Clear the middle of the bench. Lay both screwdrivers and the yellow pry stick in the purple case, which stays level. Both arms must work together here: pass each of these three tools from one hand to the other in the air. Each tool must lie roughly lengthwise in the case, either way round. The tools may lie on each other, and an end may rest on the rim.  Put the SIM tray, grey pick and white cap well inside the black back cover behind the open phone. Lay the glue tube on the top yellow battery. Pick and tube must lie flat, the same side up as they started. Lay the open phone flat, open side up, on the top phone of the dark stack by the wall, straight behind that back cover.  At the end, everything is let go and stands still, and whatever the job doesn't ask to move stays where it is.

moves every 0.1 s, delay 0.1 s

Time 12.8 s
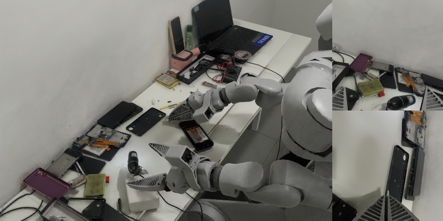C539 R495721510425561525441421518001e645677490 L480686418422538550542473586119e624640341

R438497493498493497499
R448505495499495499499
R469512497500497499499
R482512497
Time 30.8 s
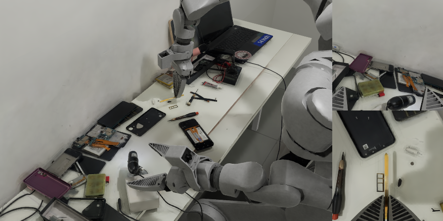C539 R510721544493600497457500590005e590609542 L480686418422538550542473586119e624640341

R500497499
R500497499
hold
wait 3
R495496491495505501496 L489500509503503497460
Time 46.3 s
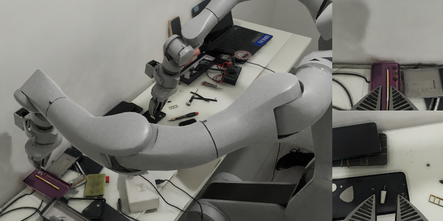C539 R490721521473594521563500578033e581603537 L401707435468593520554500584011e483606365

R535493504499471497500
R534492504499471498500
R535493504499471498500
R535493503499471497500
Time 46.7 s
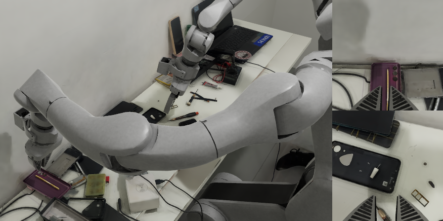C539 R504719522470595508525499597033e595595543 L401707435468593520554500584011e483606365

R535493504500471497500
R536494504500471498500
R533495503499474498500
R528495502499477498500
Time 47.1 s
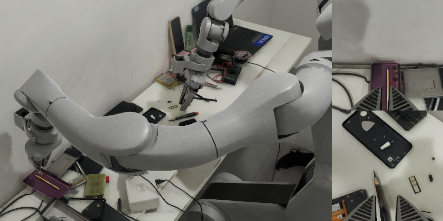C539 R518718524473596496483499599033e606591545 L401707435468593520554500584011e483606365

R520496502499484499500e519503502
R515497500499489499500e515505502
R508499499499494499500
R503500498
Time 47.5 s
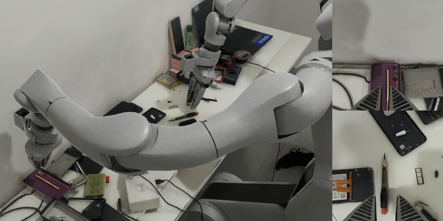C539 R524717524475596490466501594033e612591546 L401707435468593520554500584011e483606365

hold
hold
hold
R498516500501501500492
R497533499501502500492
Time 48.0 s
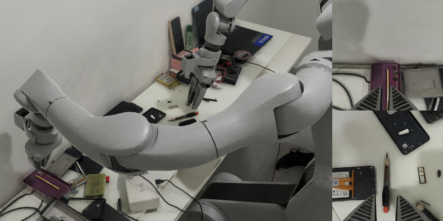C539 R523719525475596492466499594030e612593546 L401707435468593520554500584011e483606365

R499532495499502500494
R500521494
R498512497
R498508498
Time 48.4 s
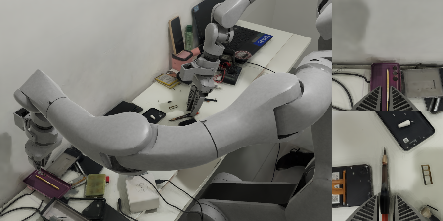C539 R523728524475596491468500595025e609596546 L401707435468593520554500584011e483606365

R499505498
R499502498
hold
hold
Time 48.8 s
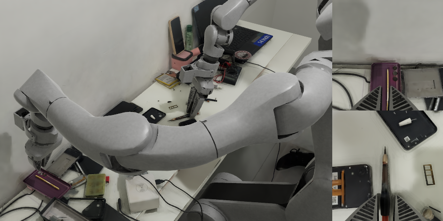C539 R523729524475596491468500595025e608597546 L401707435468593520554500584011e483606365

R499500499500500500484
R499500499500500500484
R500496499500500500494
R500492499500500500494
R500480500500500500494e507496500
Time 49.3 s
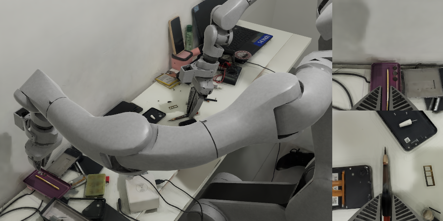C539 R523728523475596491468500595015e609597546 L401707435468593520554500584011e483606365

R500470500500500500504e510493500
R502480500
R501492500
R501498500
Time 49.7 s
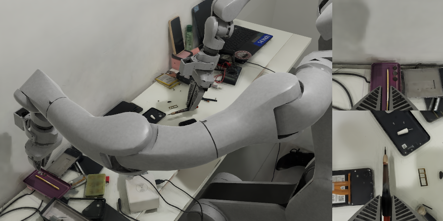C539 R522720524475596492468500595015e611595546 L401707435468593520554500584011e483606365

hold
hold
hold
hold
R492495493495505500500 L514495508504500498529
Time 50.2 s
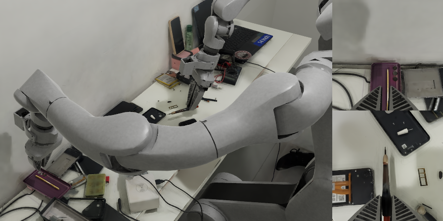C539 R523720524475596491468500595015e611595546 L401707435468593520554500584011e483606363

R484491487490510501500 L528491517507500497529
R474488483486516502500 L542488524511500495517
R469486478482520503490 L552486528513500494500
R466484479481521503504 L554486530513500493500
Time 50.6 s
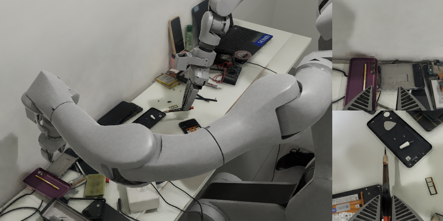C539 R513714515470593478487519597015e610597546 L417701446475590534555484582038e486607356

R467485480481521503500 L555488531513499493500
R467485480481521503500e503520501 L553489535514499492500
R467485480481522502500e504522501 L553491536514499492500
R471489480481522501500 L552492540514500491500
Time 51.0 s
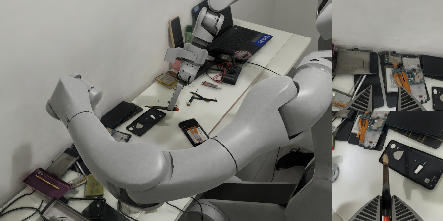C539 R499705505457583463514546588015e610602547 L439695461484584552551463577038e490609347

R470489480481521502500 L552493543514500491500
R471488481483519502500 L551493546514500490500
R475490483485517502500 L551494548514500490500e504525500
R482493487489513501500 L550497549514500490500e503532504
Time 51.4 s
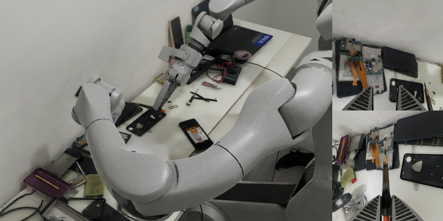C539 R487699496444571457534566567015e612607547 L457689480493573568546442567038e492614345

R488497491492509501500 L557507548513500488500
R493499496496505501500e503510499 L542513538508500492500
R498502499e502508499 L525516528504500497500
R502505501 L516516519
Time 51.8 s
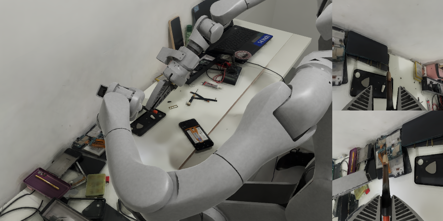C539 R484697494440567457538571559015e613610547 L472693494500565576540431560038e492623348

R501504501 L512513515
R501503501 L508510511
R501503501 L505508508
R500502501 L502505504501499499469
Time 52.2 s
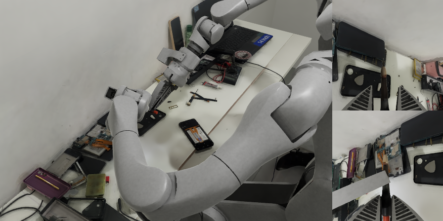C539 R484698494440567457538572559015e613611546 L476698500500565576540430559038e491628352

R500502501 L500502501500499499469
L499501500500500500485
R500501501500500499490
L500498501
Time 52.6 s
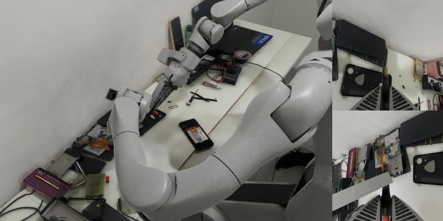C539 R484698494440567457538571558015e613611546 L476699499500565576539430559011e491629352

R500501501500500500504 L500498501
L501498501
L501498501
L501498501
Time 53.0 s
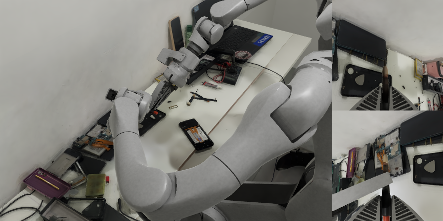C539 R484698494440567457538572558015e613611546 L476699499500565576539430559011e491629352

hold
R501500501500500500519
R501500501500500500519
R501500500500500499513
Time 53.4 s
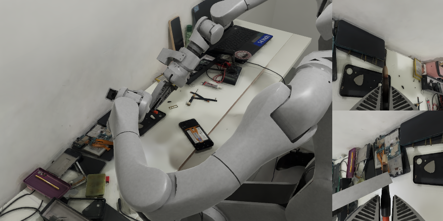C539 R484698494440567457538571559030e613611546 L476698500500564577540429559010e491629352

L499502498
R503496501 L498504498
R504493503 L497505497
R512488510502497501500 L491507493
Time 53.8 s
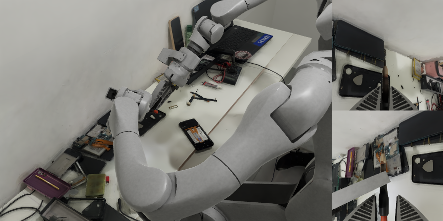C539 R485697495441568457539571559032e614610547 L476698500501564577540429558010e491628352

R519485516503494501500 L486510488498499501500
R521494524508484502500 L472508470493499504500
R521505531513475504500 L460503456489499507500
R518509527512476503500 L457497456489499508500
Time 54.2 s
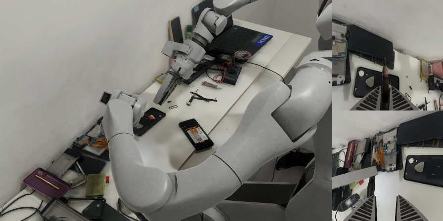C539 R494697504448571453521564573032e615608547 L468701490497570572543436564010e491624350

R515507521510480502500e484502499 L463496463491500507500
R512506519510481502500e486503499 L466497467491500506500
R516511517509481501500 L466498467491499506500e501493496
R516510517508481501500 L467498467492499506500e501495497
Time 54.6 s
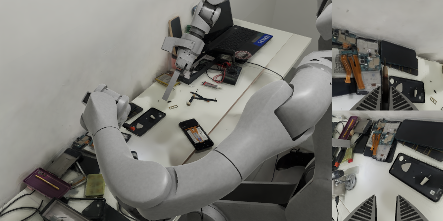C539 R500700513460577451496552585032e609608546 L454698476490577563548448571010e491618347

R513508518509482502500 L471504466491500505500
R516509523511478503500 L461507461488500506500
R516508527513473504500 L451505458487499508500
R516508529514472505500 L447507459487499508500
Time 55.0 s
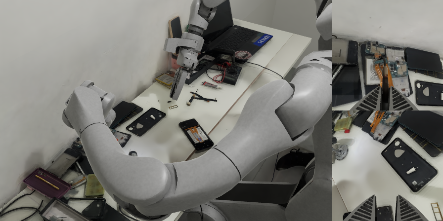C539 R508706523473584453467538586032e606607546 L439701461484585550552464578010e490615348

R515508528514471505500e498500500 L447510461486500508500
R516509528514471505500e500502500 L446514465486500508500
R518512527513472504500 L446515469486500507500
R520512528513472504500 L453516475488500506500
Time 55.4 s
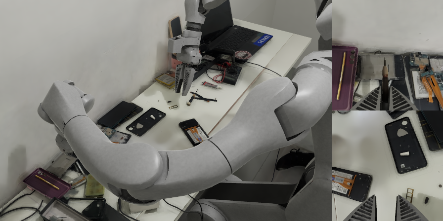C539 R516711535486592463432519571032e605606546 L418707445474591532554487583010e487613355

R517509529514471505500 L459514481490500505500
R515508526512474505500 L470511486492500503500
R513506521510477504500 L478507491494500502500
R509504516508483503500 L489503496
